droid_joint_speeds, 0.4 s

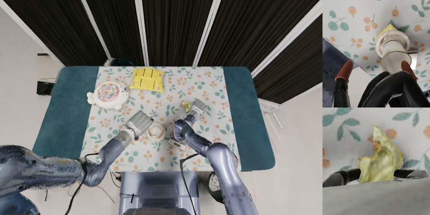R joints 82 -109 22 -39 36 64 -58, 547 -200 35, 25 32 -91, 78 -63 -1, 50, tips -12 86 129, -23 130 145, -27 74 91, -40 77 73, -56 76 66. L joints -108 -59 21 -127 16 55 36, 379 73 193, -15 -22 -96, 82 -57 0, 84, tips 27 64 143, 42 143 154, 35 73 86, 44 77 67, 58 79 57. Camera 218 -13 847, 39 0 -92, 1 -100 0

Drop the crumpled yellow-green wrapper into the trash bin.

[0.01, 0.14, 0.03, -0.19, 0.04, 0.08, -0.03, 0.99, 0.000, 0.000, 0.000, 0.000, 0.000, 0.000, 0.000, 0.000, 0.000, 0.000, 0.000, 0.000, 0.000, 0.000, 0.000, 0.07, 0.10, 0.04, -0.06, 0.12, 0.00, 0.00, 0.11, 0.000, 0.000, 0.000, 0.000, 0.000, 0.000, 0.000, 0.000, 0.000, 0.000, 0.000, 0.000, 0.000, 0.000, 0.000]
